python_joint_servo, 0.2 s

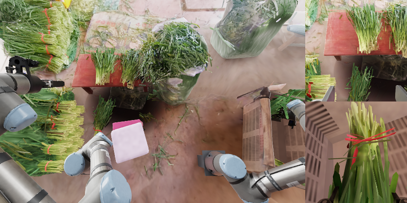R joints -146 -140 -80 -72 129 64, 385 -942 198, 36 60 -72, -80 60 9, 72. L joints -44 -53 -110 -85 69 42, 378 493 671, 50 1 -87, 0 -100 0, 88. Camera 71 9 1229, 36 0 -93, 1 -100 0
right.servo_j([-2.554, -2.451, -1.393, -1.260, 2.260, 1.120])
right.gripper.move(0.072)
left.servo_j([-0.761, -0.928, -1.915, -1.488, 1.207, 0.729])
left.gripper.move(0.088)

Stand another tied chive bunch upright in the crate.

right.servo_j([-2.552, -2.464, -1.392, -1.248, 2.267, 1.129])
right.gripper.move(0.033)
